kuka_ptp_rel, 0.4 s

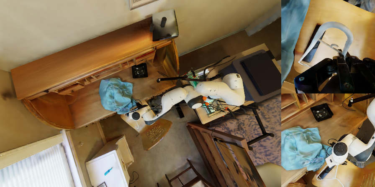R joints -22 81 35 -46 -39 115 -27, 757 -79 -63, -7 2 -100, -54 84 6, 7. Camera 720 -140 1063, -6 -14 -99, -93 37 0

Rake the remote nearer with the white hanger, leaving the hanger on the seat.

PTP_REL {A1 -0.42, A2 -3.18, A3 -1.99, A4 -4.01, A5 3.47, A6 -4.09, A7 3.62}
GRIP(0.2)
